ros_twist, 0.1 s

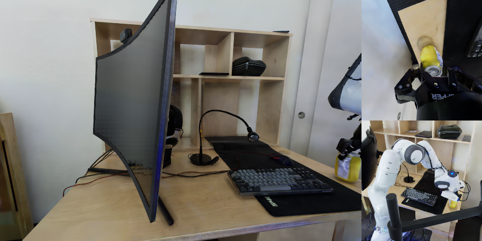R 478 -396 101, 36 -10 -93, 28 96 0, 62. Camera 21 417 362, 97 -16 -17, -16 -99 1

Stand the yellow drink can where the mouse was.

twist: {linear: {x: -0.004, y: 0.002, z: 0.006}, angular: {x: 0.00, y: 0.00, z: 0.00}}
gripper: {position: 0.064}
